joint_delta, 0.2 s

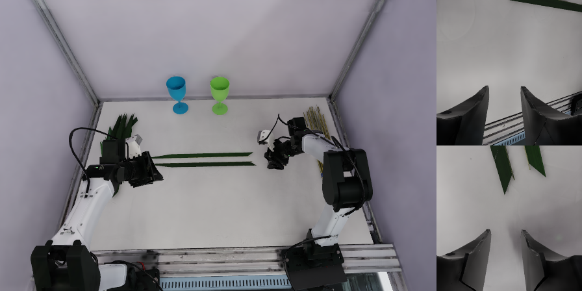R joints -2 104 63 -33 -37 -64, 364 -247 55, 27 58 -77, 92 -40 2, 35. L joints -8 79 59 -39 23 -17, 298 189 165, 44 -46 -78, -8 -88 47, 36. Camera -132 26 985, 54 -7 -84, -14 -99 -1

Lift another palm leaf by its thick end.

R579604608465465437501 L419458477522456391500
